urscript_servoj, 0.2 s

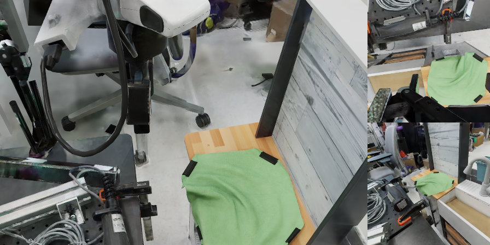R joints 3 -26 17 -152 5 126 19, 357 119 419, -3 -5 -100, 7 100 -5, 88. Camera 366 -267 814, 9 66 -74, 99 -13 0
servoj([0.0503, -0.4471, 0.2902, -2.6569, 0.0914, 2.1954, 0.3323])
rq_move(0)

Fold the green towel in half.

servoj([0.0382, -0.2942, 0.3316, -2.6185, 0.0703, 2.3129, 0.3865])
